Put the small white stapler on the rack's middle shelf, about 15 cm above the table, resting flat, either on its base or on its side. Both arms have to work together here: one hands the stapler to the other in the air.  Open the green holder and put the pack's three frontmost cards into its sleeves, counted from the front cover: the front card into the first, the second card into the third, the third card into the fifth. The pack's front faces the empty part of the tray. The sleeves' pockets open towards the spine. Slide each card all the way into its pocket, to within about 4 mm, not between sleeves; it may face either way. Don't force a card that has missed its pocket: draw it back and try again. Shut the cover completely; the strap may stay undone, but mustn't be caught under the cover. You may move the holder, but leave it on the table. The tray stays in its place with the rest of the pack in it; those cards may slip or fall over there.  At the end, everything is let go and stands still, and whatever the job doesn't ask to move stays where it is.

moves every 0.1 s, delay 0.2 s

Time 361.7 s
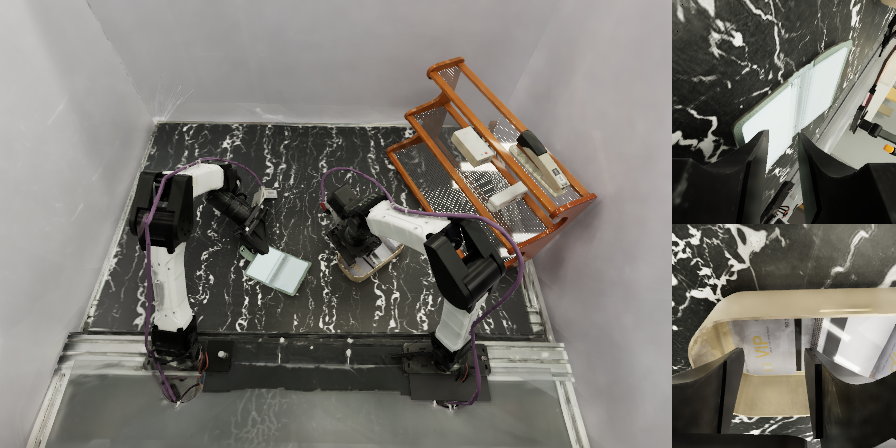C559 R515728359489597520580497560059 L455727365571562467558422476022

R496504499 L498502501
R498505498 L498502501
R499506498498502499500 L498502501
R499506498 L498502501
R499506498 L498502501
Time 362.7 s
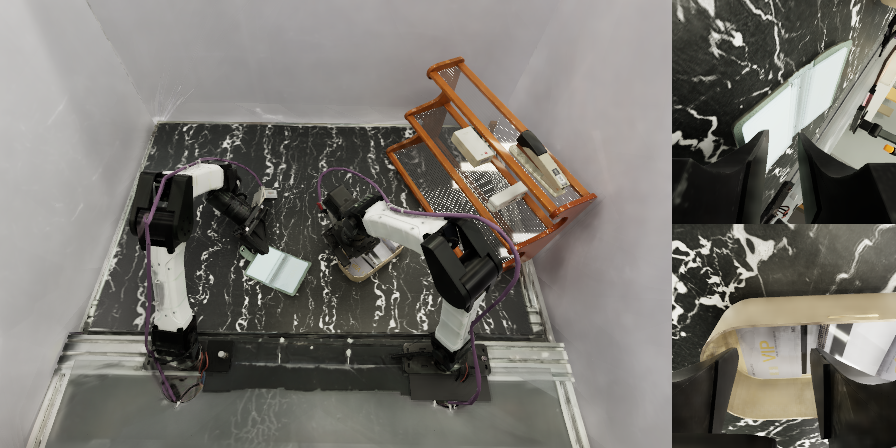C559 R514728359491598520581496558059 L455727365571562467558422476022

L498502501
L498502501
R500501499500498500500 L498502501
R499502498500497500500 L498502501
R499503498500496500500 L498502501
R499504498500496500500 L498502501
R499505499500496500500 L498502501
R500506499500497500500 L498502501
R500508499 L498502501
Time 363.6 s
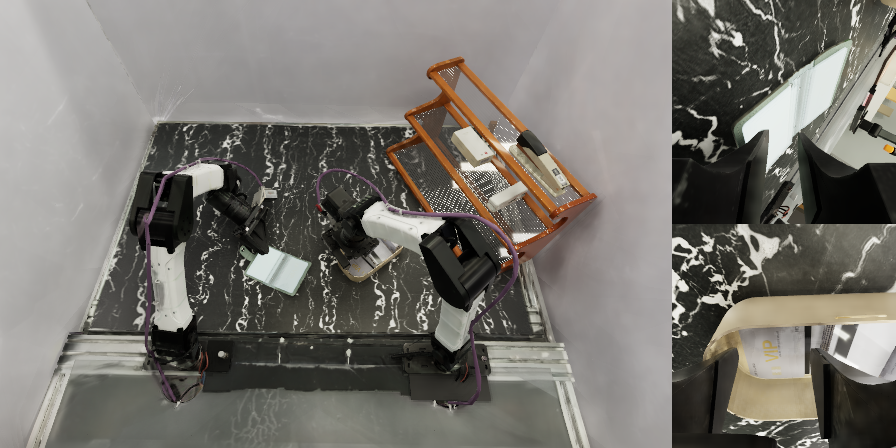C559 R514728359491598520581496559059 L455727365571562467558422476022

R500508499 L498502501
R500509499 L498502501
R500509499 L498502501
R500510499 L498502501
R501511498 L498502501
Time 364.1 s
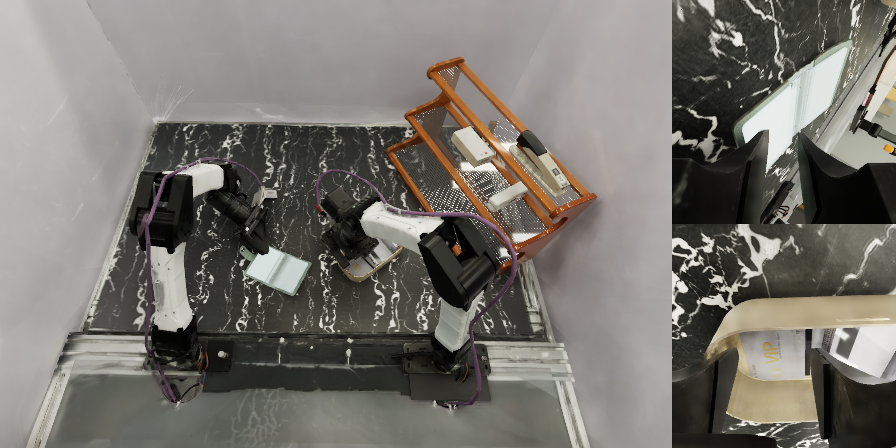C559 R514729359491598520580496559059 L455727365571562467558422476022

R501511498 L498502501
R501510498 L498502501
R501509498 L498502501
R501508498 L498502501
R501508498 L498502501
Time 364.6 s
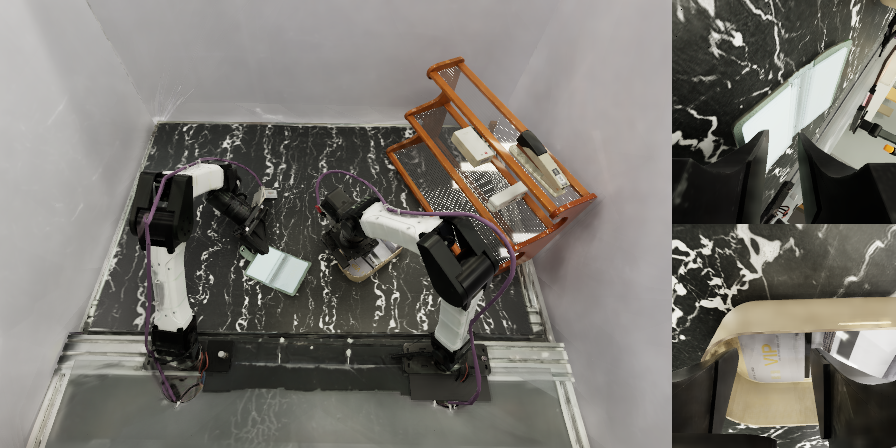C559 R514730359491598519580495559059 L455727365571562467558422476022

R500507498 L498502501
R499504499 L498502501
R499503500 L498502501
R499503500 L498502501
R499503500 L498502501
